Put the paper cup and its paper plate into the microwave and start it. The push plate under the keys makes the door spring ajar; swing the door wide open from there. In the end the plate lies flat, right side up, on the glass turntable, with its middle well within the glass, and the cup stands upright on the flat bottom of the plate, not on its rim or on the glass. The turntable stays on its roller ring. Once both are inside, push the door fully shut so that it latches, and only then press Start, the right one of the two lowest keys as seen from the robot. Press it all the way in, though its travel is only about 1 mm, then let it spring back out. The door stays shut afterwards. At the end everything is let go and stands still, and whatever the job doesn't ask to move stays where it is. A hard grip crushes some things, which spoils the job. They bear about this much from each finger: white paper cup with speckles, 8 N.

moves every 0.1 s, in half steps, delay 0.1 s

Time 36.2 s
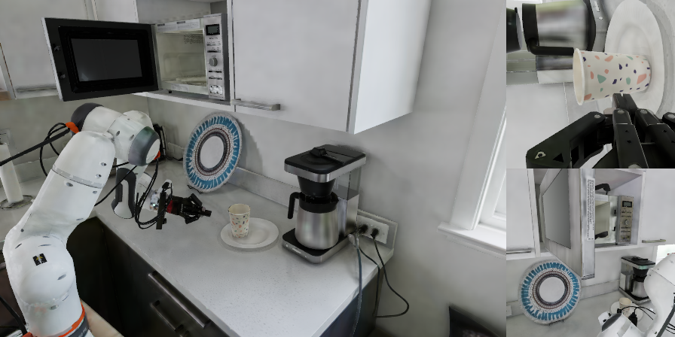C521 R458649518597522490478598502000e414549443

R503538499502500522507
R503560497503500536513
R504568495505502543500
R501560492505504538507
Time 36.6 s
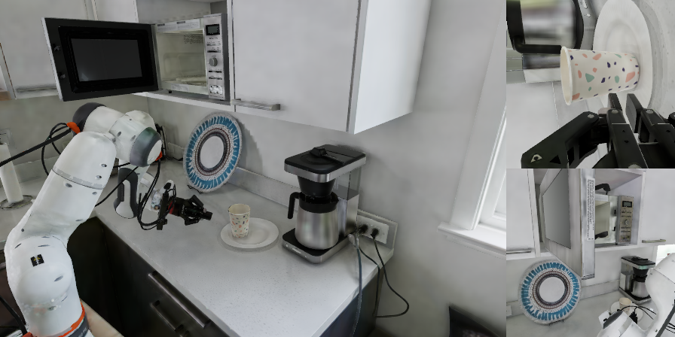C521 R459653518595530492470595503012e416549441

R497550492503504531500
R492544493503504527500
R489540496503502520500
R491536496502504516500
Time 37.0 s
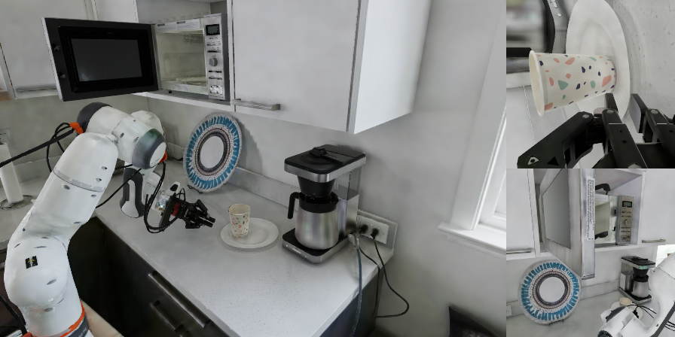C521 R460660518590543492458590504016e420549438

R491528496501504513500
R493530497500504511500
R493532497500504511500
R494534498501504509500
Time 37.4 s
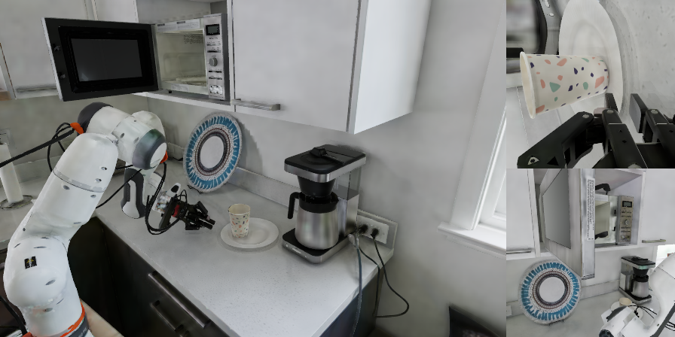C521 R460662517589545493455589504016e420549438

R496538499501504509500
R498540499501504509500
R500538500502504507500
R501532503502504507500
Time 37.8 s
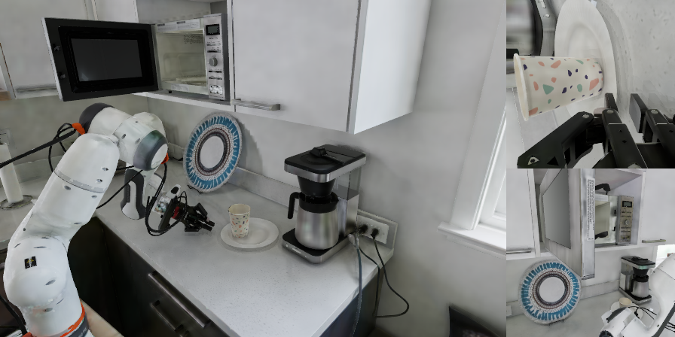C521 R459664517589546493454589503016e421550438

R500528504504504506500
R500524506504504506500e496508511
R500522506504504506500
R500520506504504506500
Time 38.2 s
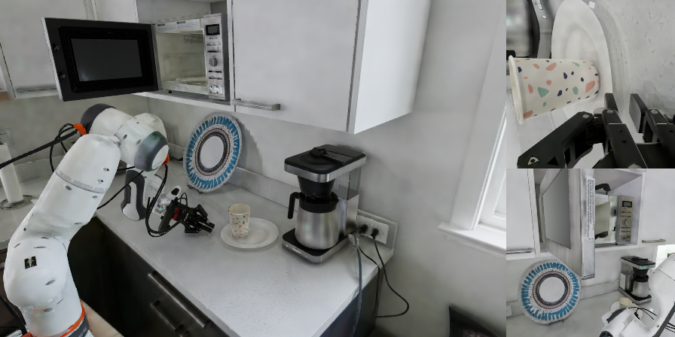C521 R459665516588546492454589503016e421550438

R499514508503504503500
R497510507
R495508502
R496506500
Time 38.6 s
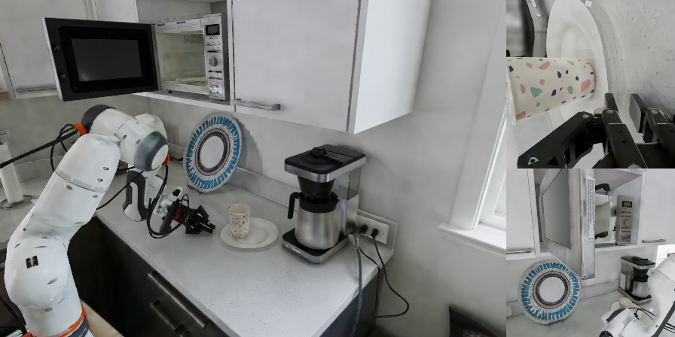C521 R460667517588547492453588504016e421551439

R498504499
hold
hold
hold
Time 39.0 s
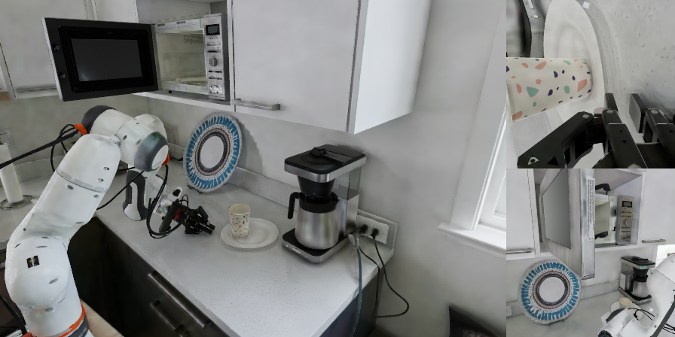C521 R459667518587548491452588505016e421551440

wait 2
R511498498500500500505
R524498499500500500505
R535500498500500500505
R541502499
R532502500
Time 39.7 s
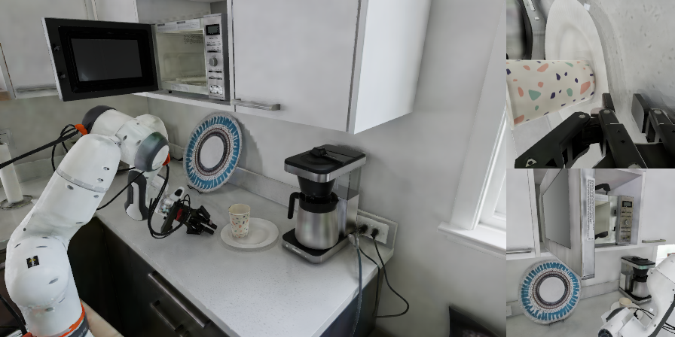C521 R462667517587548490452588506021e421551440

R532502501
R529502503497494501500
R530502505498494499500
R526502506498494499500
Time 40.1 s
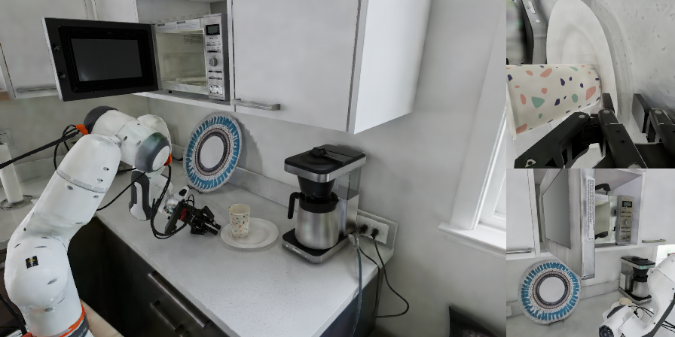C521 R465667517587549489452587507021e422551439

R526502506498492499500
R526502506498492499500
R528502506498492499500
R526502506498492499500
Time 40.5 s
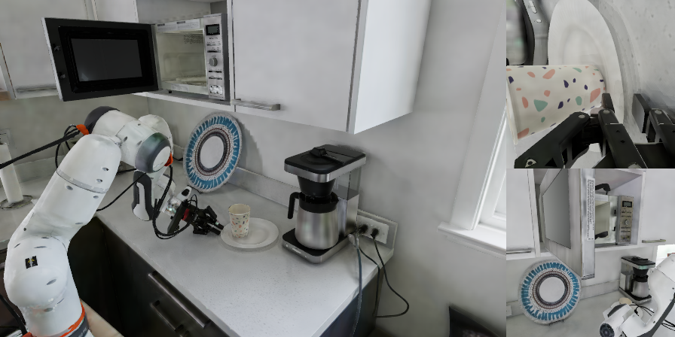C521 R468667517587549489452587507021e423551439

R519502505498492499500
R515502506498494499500
R510502506498494499500
R509502505498494499500
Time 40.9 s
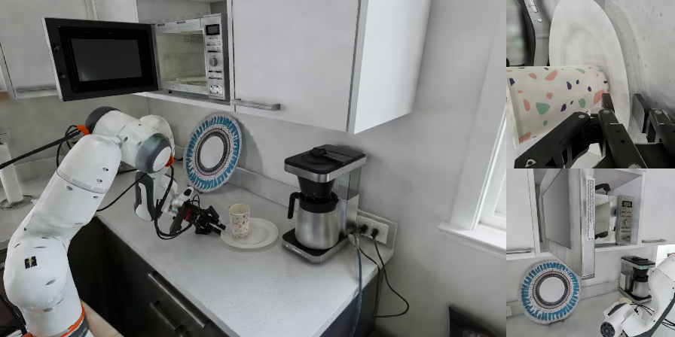C521 R470667517587549489452587507021e423551438

R508502507498492499500
R508502507498492499500
R507502505498494499500
R504502501
hold
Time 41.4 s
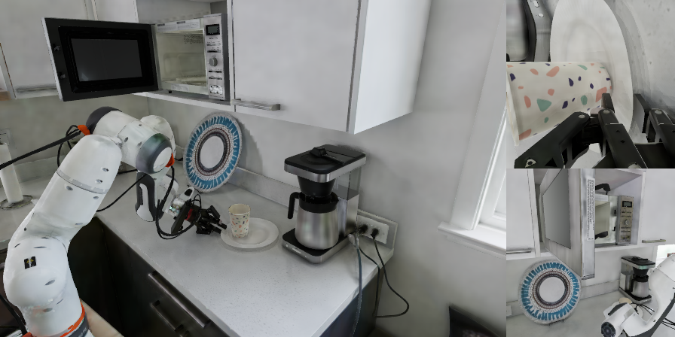C521 R471667517587548491452588506021e424552438

hold
R496502499
R497502497
R497502497500500500479
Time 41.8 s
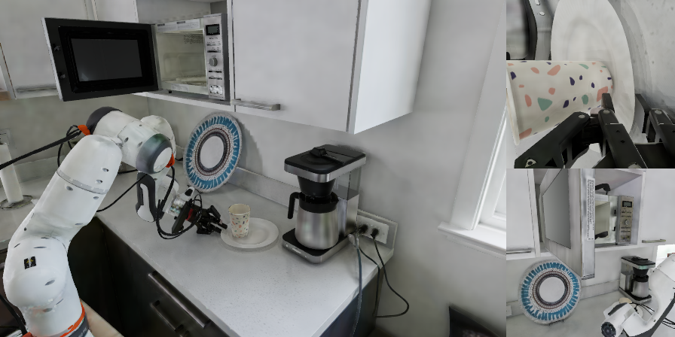C521 R471667518587548491452588505021e424552438

R497502497500500500479
R497502497500500500481
R500498500500500500492
R501498498500502500493
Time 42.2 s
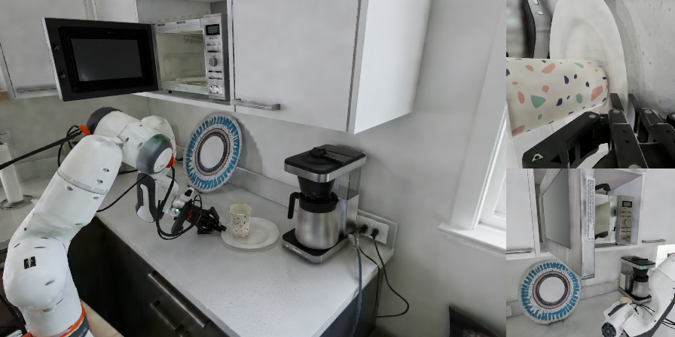C521 R471668518587548492452588505007e424552438

R501498498500502500493
R501498498500502500493
R501500498
R501500498
R499500497
R499500497
R501488498500502494493
R501478498499502487493
R501466498498502478493
R497456501498500471494
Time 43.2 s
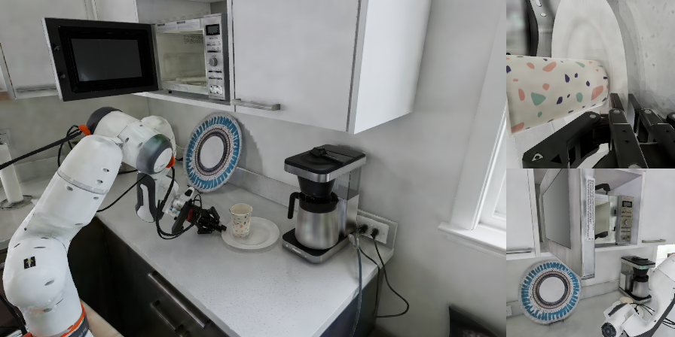C521 R471667517588547491454589504006e424552438

R496446505498498465494
R495442507499498459495
R498436506499498463500
R500432506501498468500
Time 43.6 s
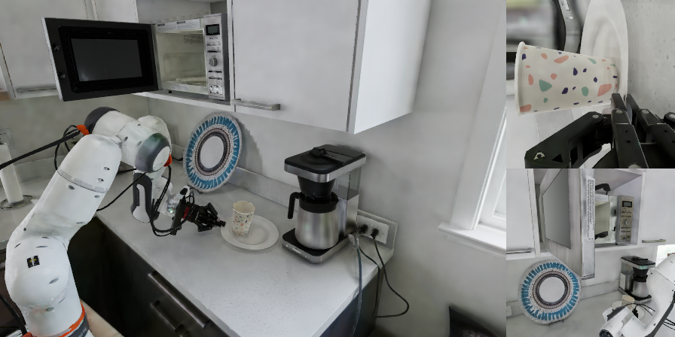C521 R471660517594534489466594502002e422552440

R504430506500498477500
R507430505501498481500
R507438505502498484498
R504446506503498486498
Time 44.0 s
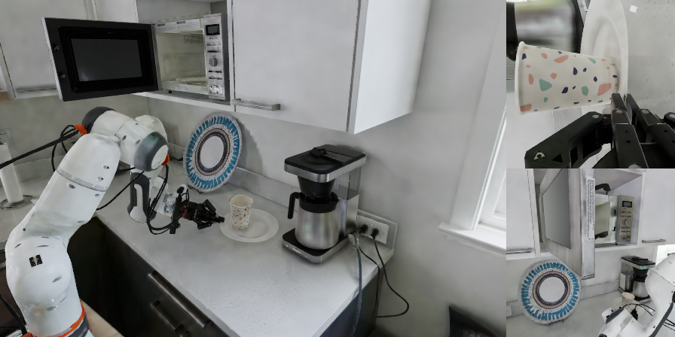C521 R471655517596527489473596502002e420552442

R500456504501496487498
R499462504500496489498
R499464504500496489498
R499464504500496489498
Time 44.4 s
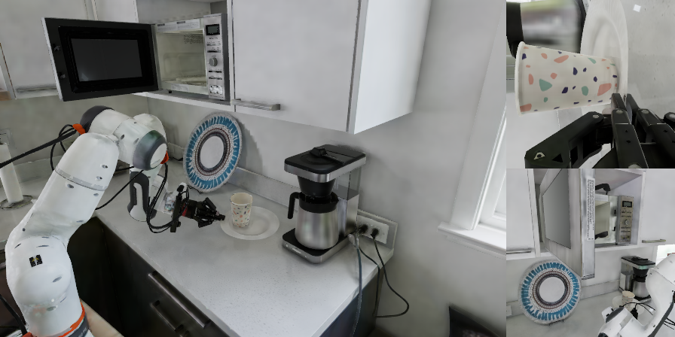C521 R471654517596525489475597503002e419551441

R499468502501496492498
R500478500500498494498
R503488499
R503498499
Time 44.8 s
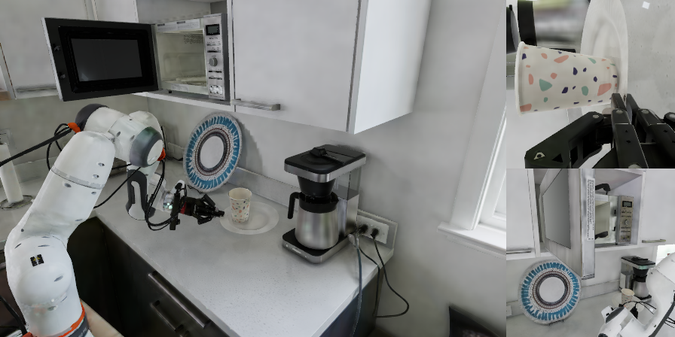C521 R471649517597522490478598502002e417549441

R503504499
R502506501
R499506502
R499506502
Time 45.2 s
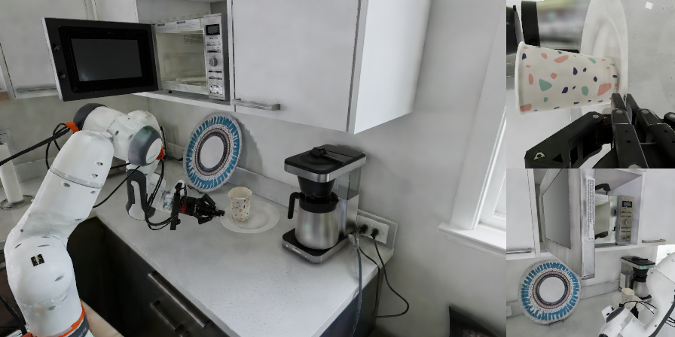C521 R471649517597521490479598502002e416549441

R499506502
R499506502
R499506502
R499506502
R499506502
R499506502
R499504502
R499504502
R499502502
R500502504
hold
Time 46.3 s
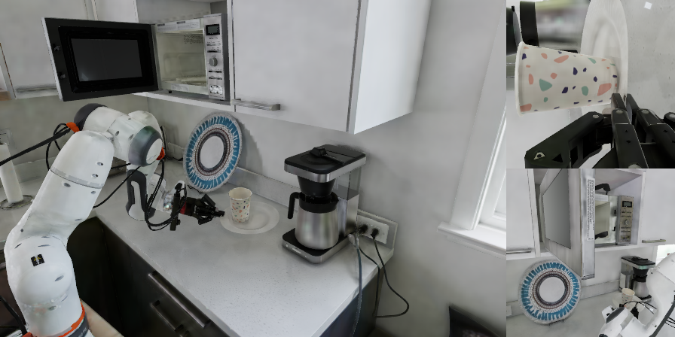C521 R471649517597521490479598502002e417549441

hold
hold
hold
hold
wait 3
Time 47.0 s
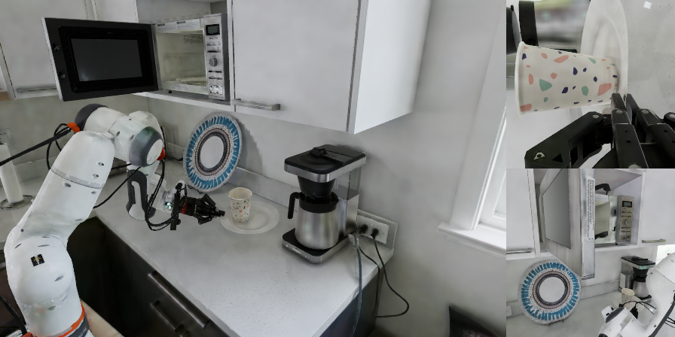C521 R471649518597521490479598503002e417549441

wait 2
R491488496
R480476497498498499498
R464454493496498500498
R452434486494498500498
R437410476492498499498
R425392467492498499498
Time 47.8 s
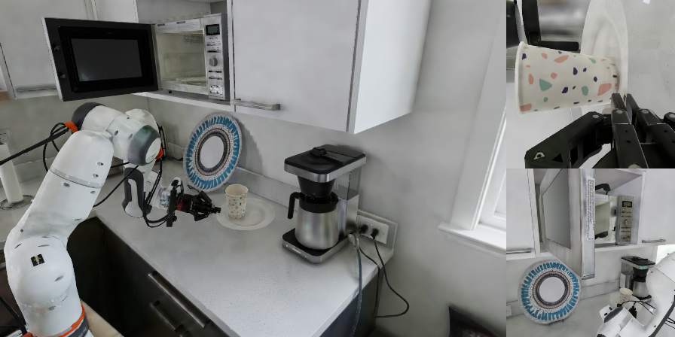C521 R466646520597522493478597502002e415547440

R414378461490496498498
R410368457489496496498
R407366453489494496498
R408366450489492496498e365416399
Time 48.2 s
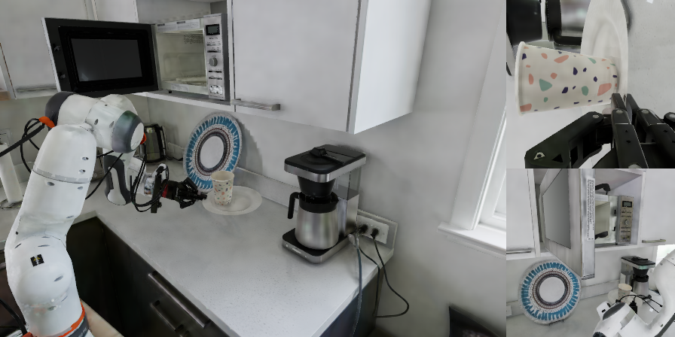C521 R453631520597523495477597499002e405539434

R411370448491490496498e351422385
R412372451493486497498
R411372453493482497498
R410370450495480496498
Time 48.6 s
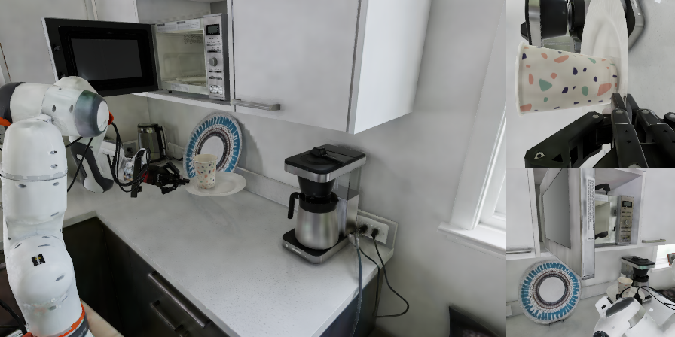C521 R438613518597522499478597494002e389530422

R409370448495478496498
R409370446498476495498
R412370445498472495498
R415370443500470496498
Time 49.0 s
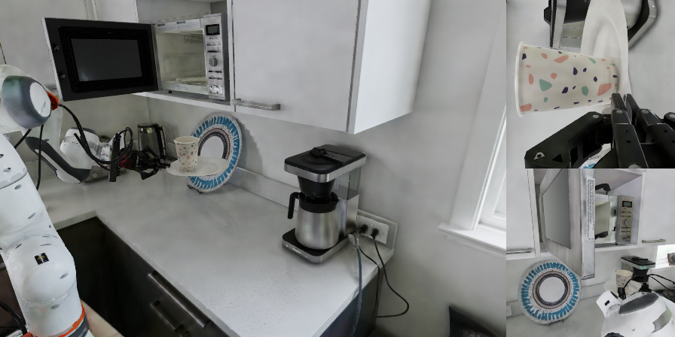C521 R423596516597522511479597489002e368526403

R417372442501468498498
R419374443503468499498
R422376446502466501498
R425378450501464503498
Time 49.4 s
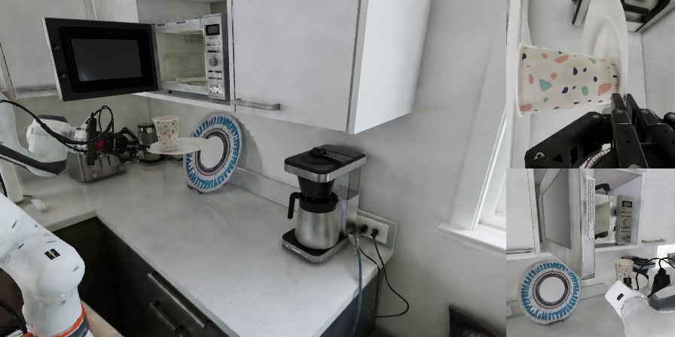C521 R408577512594520527484598485002e356529380

R429378456500460504498
R433378461500460504498
R444376468500456504498
R452374475500454506498
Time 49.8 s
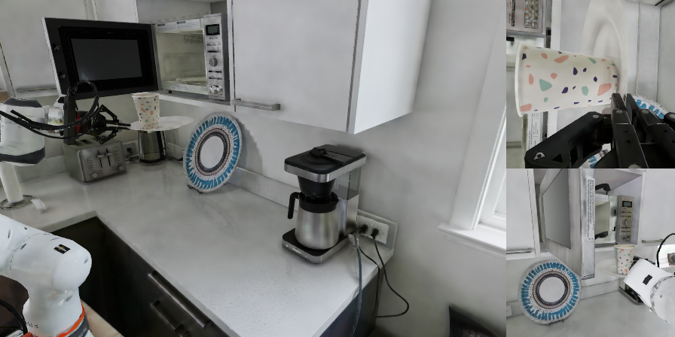C521 R396557508587519545488598482002e356535361

R466372483498452506498
R476368491497452507498
R485372499497454507498
R492378505497454507498
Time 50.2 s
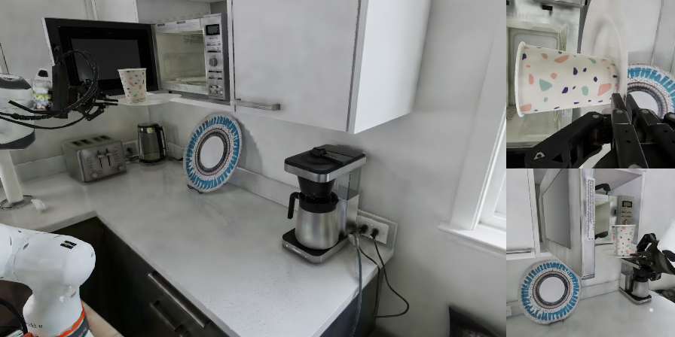C521 R390536507575519564493598479002e363539349

R493396508497460507498
R494412510497464507498e544498491
R492434510497472507498e534498496
R493450508500476506498
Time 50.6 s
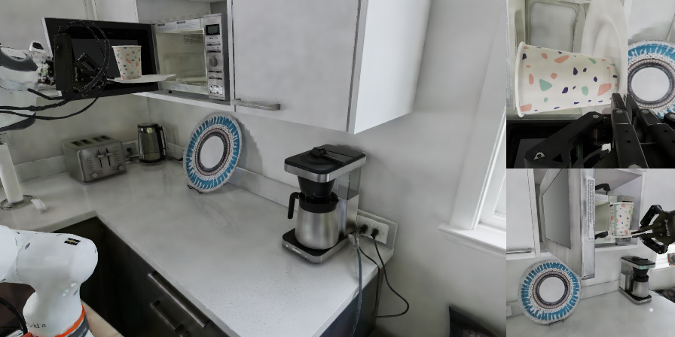C521 R390520507561520576496597477002e371539346

R493470506500484506498
R493486506500488506498
R494494504500492506498
R496498505500494506498
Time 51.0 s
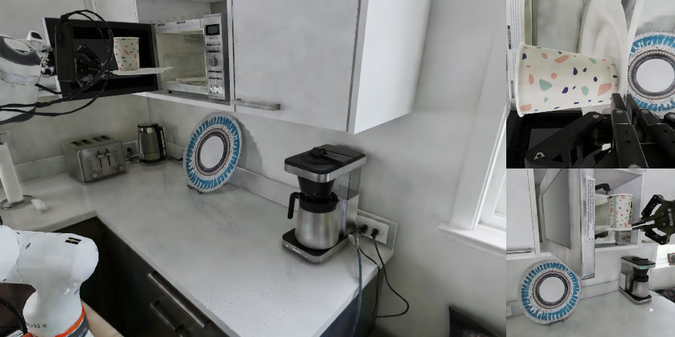C521 R389515508557520580497597477002e374539346

R496498505500494506498
R496498505500494506498
R499498504499494504498
hold
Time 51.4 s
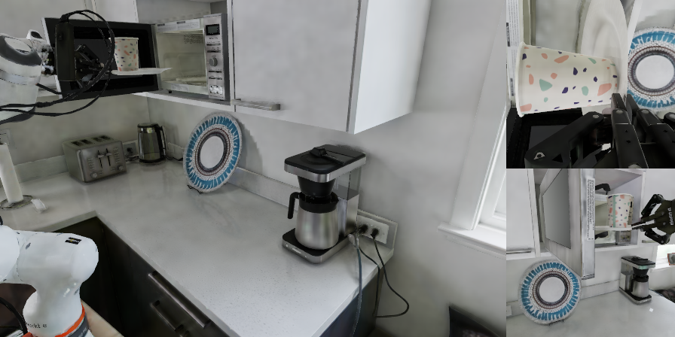C521 R389515508555521581496597477002e374539346

hold
hold
hold
hold
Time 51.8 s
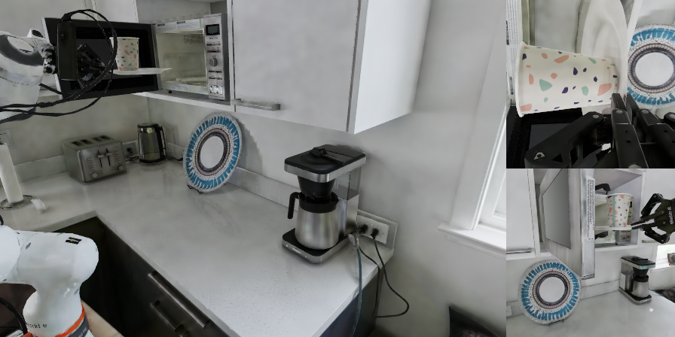C521 R389515508554522581496597476002e374539346

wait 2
R509502514
R519504529
R533504553
R545504571
R555500585
R558498593503504497498
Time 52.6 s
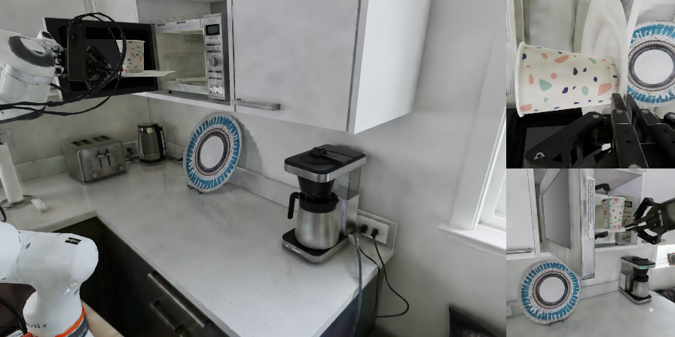C521 R392516515552524582495597475002e375536350

R553496585503504497498
R551496584505504498498
R550494586506504496498
R545494577506504496498
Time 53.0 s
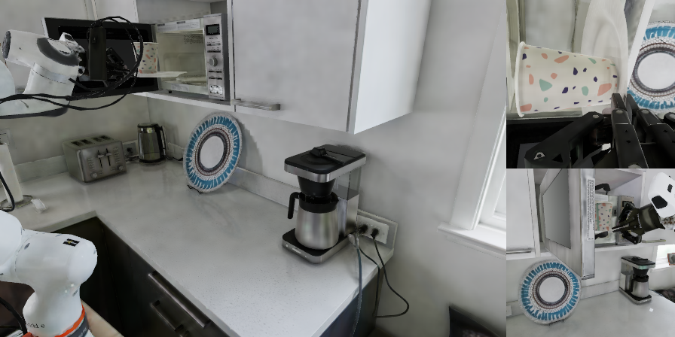C521 R400518527553524581495597474002e374531361

R548494581505504498498
R552494582505502498498
R548492576507502498498
R554494577507502498498
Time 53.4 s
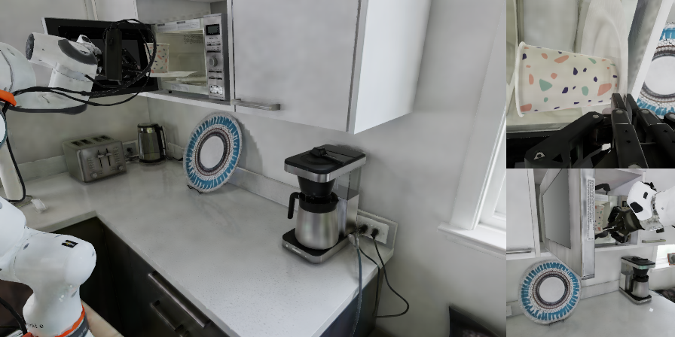C521 R407519537553524581495597474002e375527371

R557494580505502498498
R549494566
R552492570
R556492571
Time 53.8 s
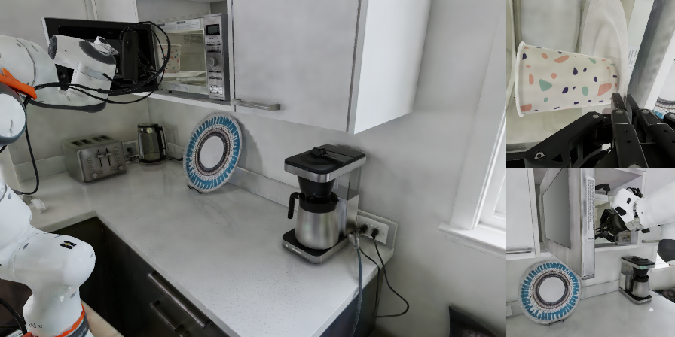C521 R415519547553524581495597475002e377524382

R549490562
R554492566
R557492569
R549492562
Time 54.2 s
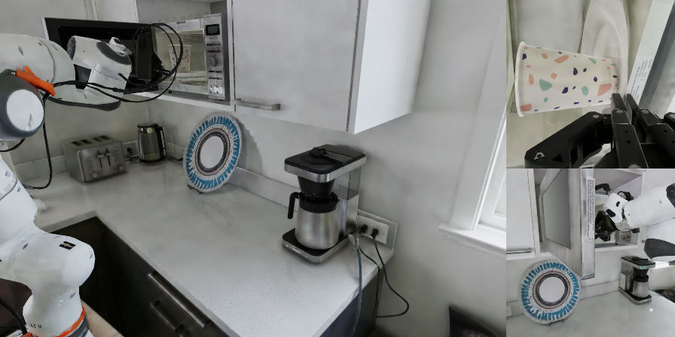C521 R423520556554524581494597475002e380524391

R554492566501500496498
R556492571
R547490561
R545492562
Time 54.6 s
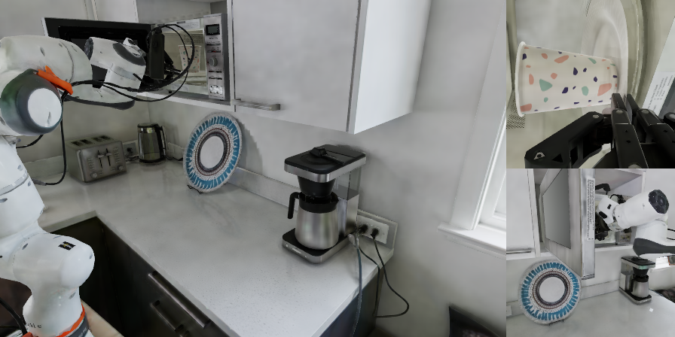C521 R431520564554523581495597475002e383524400

R542494559
R533492547
R529494541
R524494537500500500498
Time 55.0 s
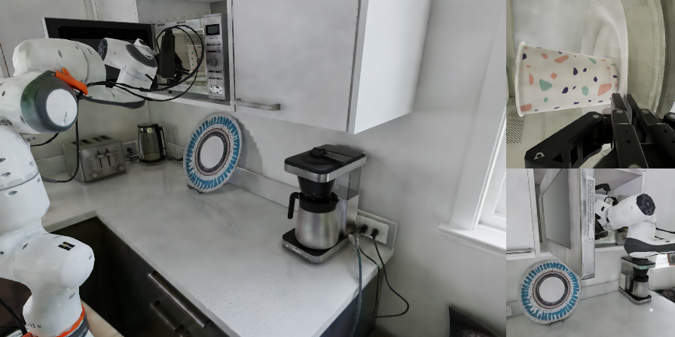C521 R437520571554523581495597475002e386525408

R515494527
R511502521499498504498
R509508516497500503498
R508508512
